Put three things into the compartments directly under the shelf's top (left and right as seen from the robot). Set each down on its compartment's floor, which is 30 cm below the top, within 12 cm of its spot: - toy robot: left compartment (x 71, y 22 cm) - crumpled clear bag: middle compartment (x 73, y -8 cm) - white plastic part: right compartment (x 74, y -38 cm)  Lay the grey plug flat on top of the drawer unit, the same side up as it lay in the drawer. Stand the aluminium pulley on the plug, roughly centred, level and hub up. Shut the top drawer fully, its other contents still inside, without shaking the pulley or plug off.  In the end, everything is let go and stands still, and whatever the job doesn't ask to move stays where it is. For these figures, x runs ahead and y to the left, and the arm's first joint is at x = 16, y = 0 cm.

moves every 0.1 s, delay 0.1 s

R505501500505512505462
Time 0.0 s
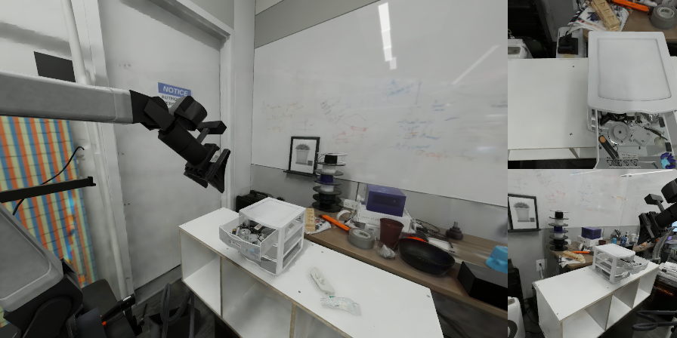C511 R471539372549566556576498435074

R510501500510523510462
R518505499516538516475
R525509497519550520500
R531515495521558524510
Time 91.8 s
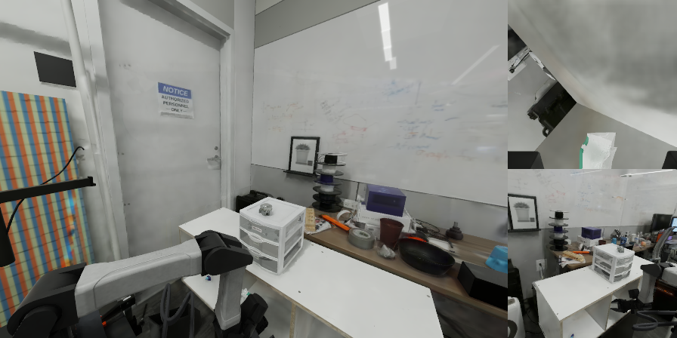C511 R499663395526557578423561481026

R529518500480500452490
R530517495476500451490
R532516492473500451490
R530515489472500455490
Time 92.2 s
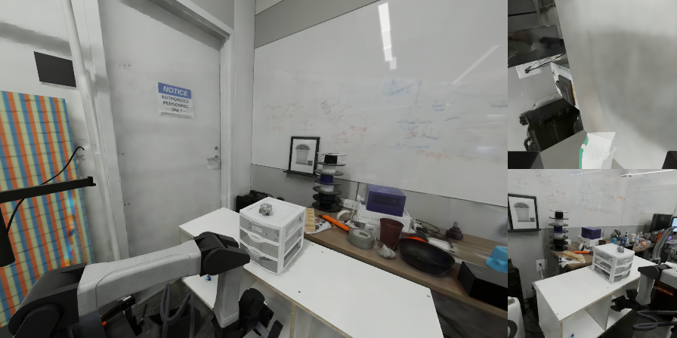C511 R508667396550553569460584465026

R527514488472500459490
R519515489476500467490
R512516491479500474490
R504519492483499484490
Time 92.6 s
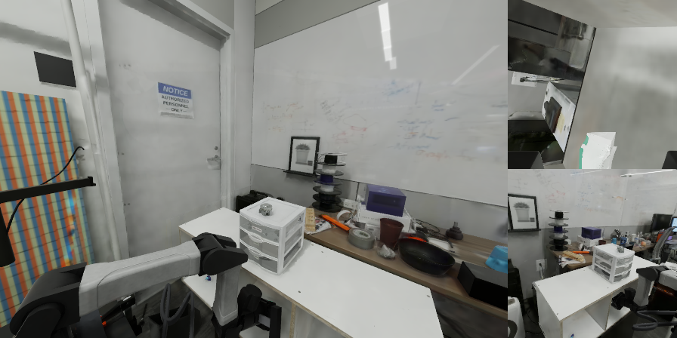C511 R516669394567547557491582443026

R497524491486500491490
R490529488488500499490
R484535486490500506490
R482534488492500508490
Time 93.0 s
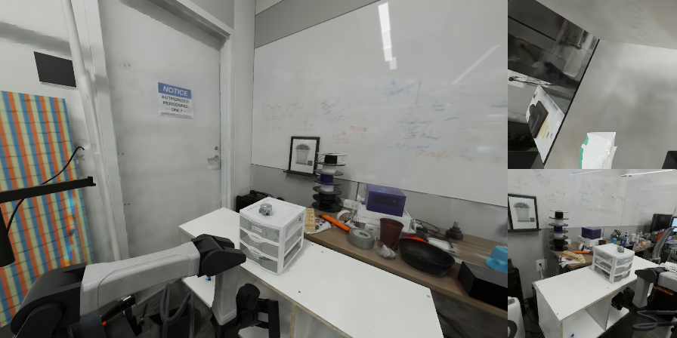C511 R517672393571547553500575434026

R483531489493500508490
R486526491494500506490
R488522493495500504490
R490517494496500503514
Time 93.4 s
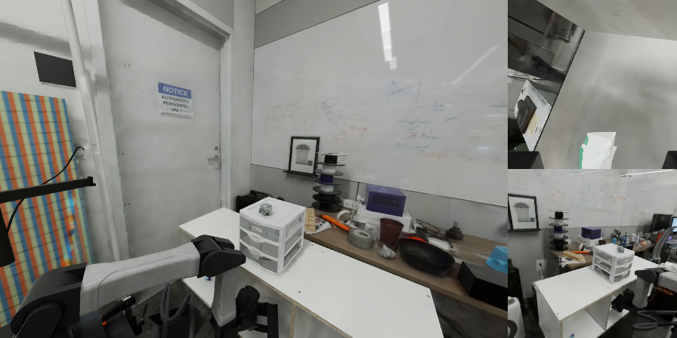C511 R515675391569552551497572431026

R490514494497501503514
R490514494497501503513
R490514494497501503500
R490514494497501503500
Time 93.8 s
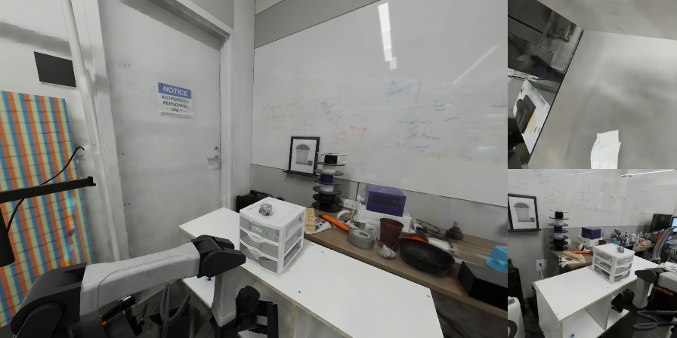C511 R515675391569552551497572431039

R490514494497501503500
R490514495497500503500
R490513495497500503500
R492512495498500503500
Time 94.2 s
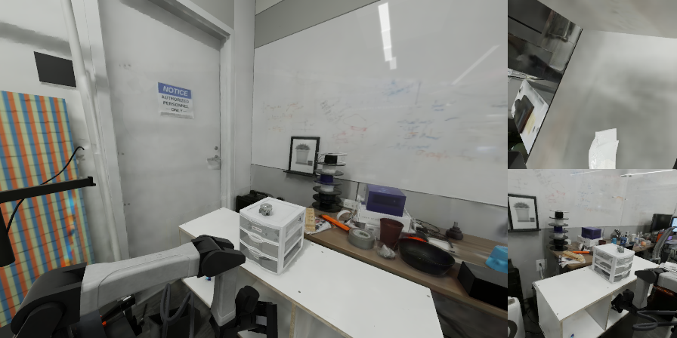C511 R514676391569552550497572430037

R496507496
hold
R502498501
R503496502
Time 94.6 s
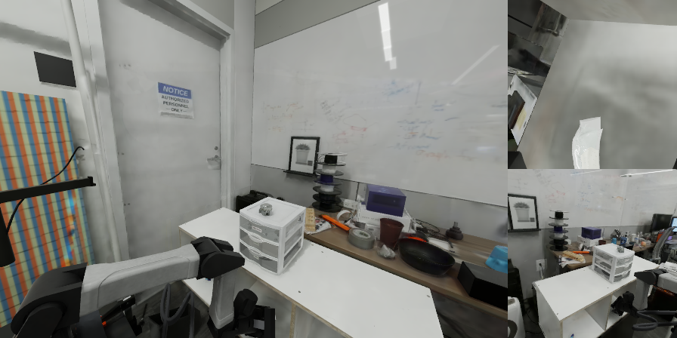C511 R512680390567556549494570428037

R503497501
R503497501
R503496502
R503497502
R503497501
R503497501
R503497501
R502497502
R502497502
R502497502
R502497502
R502497502
R502497502
R502497502
R502497502
R502497502
R496491500502499500500
R490484498504499500500
R477484496508498510500
R471481499512497518500
R467478506518496530500
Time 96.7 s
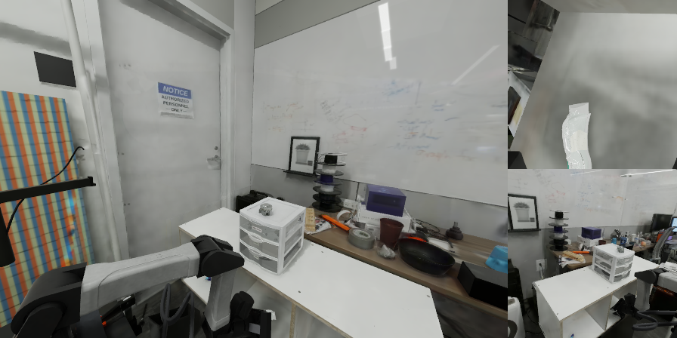C511 R506680387564559549490570429037

R464479508522497540500
R458479505522499551500
R449481501521500560500
R446482496516501562500
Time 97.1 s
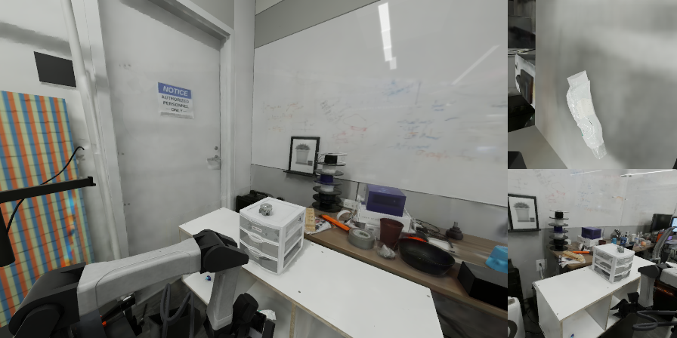C511 R500675388547565560471576442037

R447482493513502560500
R453480490508502553500
R459477489505502546500
R468472484503500536500
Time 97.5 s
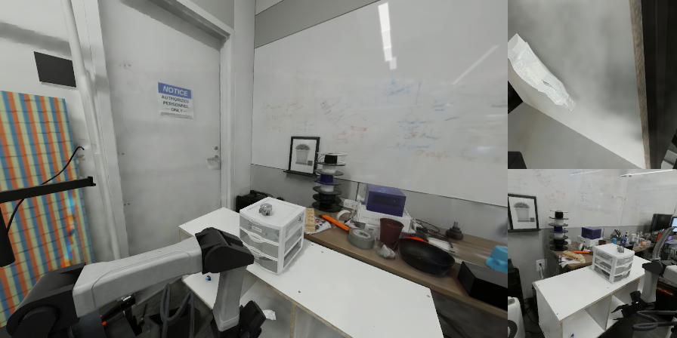C511 R487671386510571570430555454037

R475467479502498527500
R488462469500495509500
R497458461499491493500
R510451452496484471500
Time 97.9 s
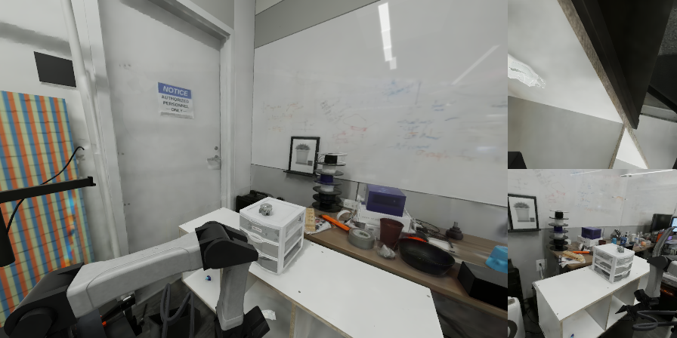C511 R482663378495571570420539455037

R521446447493479454500
R528444447487477444500
R534447449482477438500
R536450452476476438500
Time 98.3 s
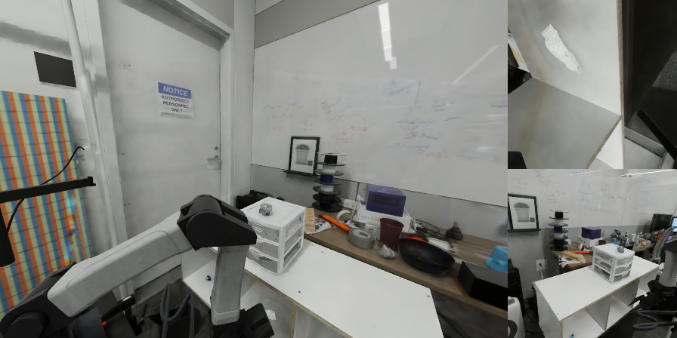C511 R486645362512574566445560442037

R536452452473477439500
R534454454470479444500
R531456454468482448500
R527461458470485456500
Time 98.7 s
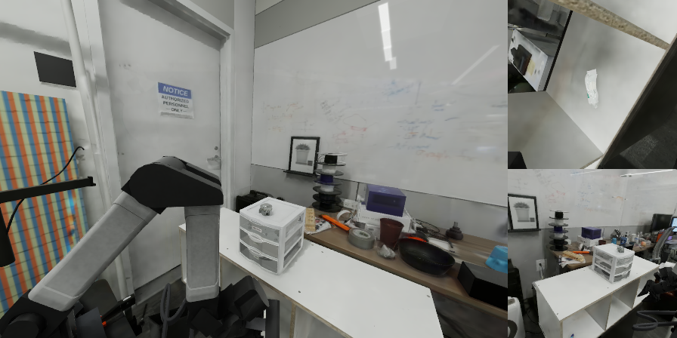C511 R493630351537574557490564424037

R522464463472488463500
R518471470477491471500
R513476475480494477500
R507484482486497485500
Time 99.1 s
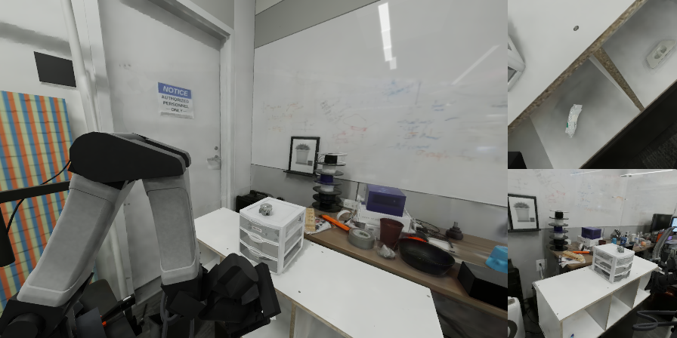C511 R499617342559567545524539411037

R502490487491498490500
R500494491494499494500
R499497493496500496500
R500497494497500496500
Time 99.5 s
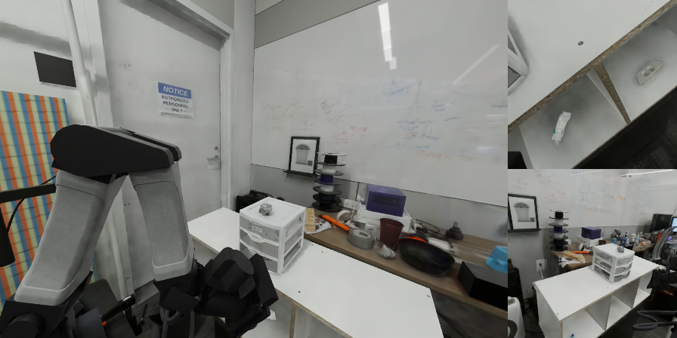C511 R501614339563565542529531409037

R500496494497500497500
R500496495497500497500
R501497495498500497500
R501498496
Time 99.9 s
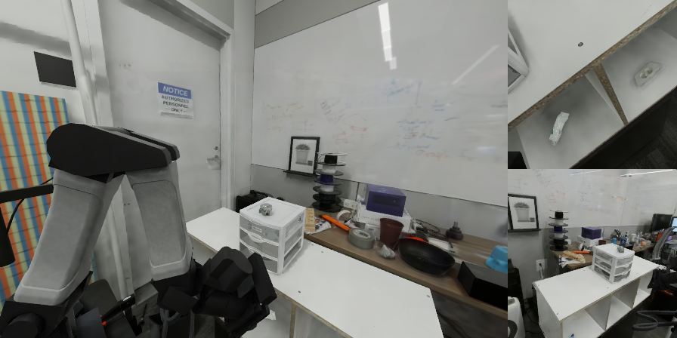C511 R501613338565564541530529409037

R500500497
R500500499
hold
hold
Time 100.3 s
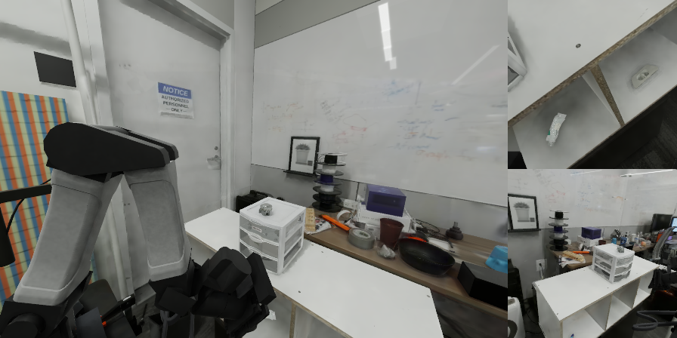C511 R501613337565564540530527409037

hold
hold
hold
hold
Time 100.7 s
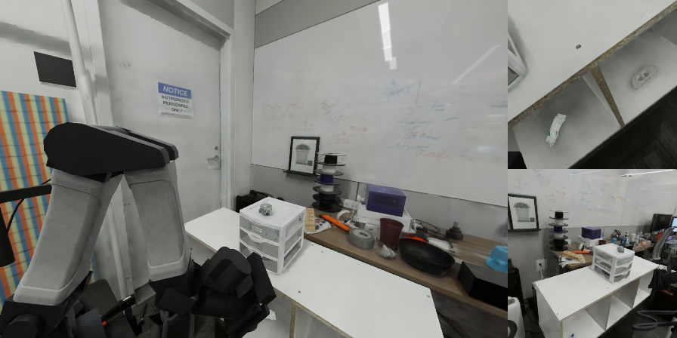C511 R501613337565564540530527409037

hold
hold
hold
hold
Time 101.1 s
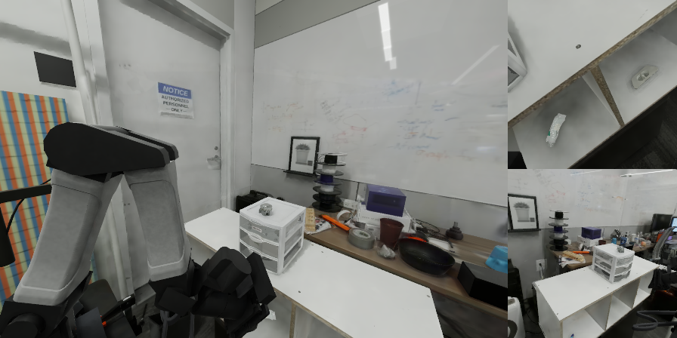C511 R501613337565564540530527409037

hold
hold
hold
hold
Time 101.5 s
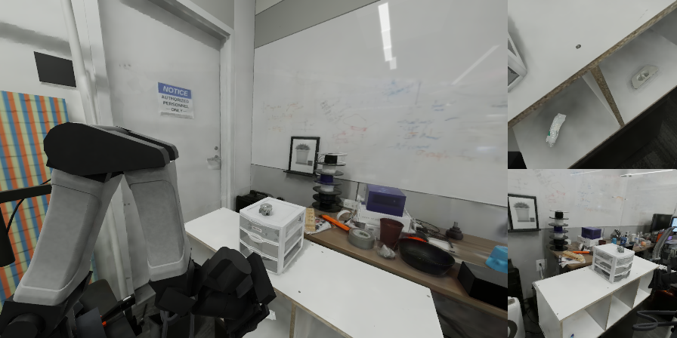C511 R501613337565564540530527409037

done
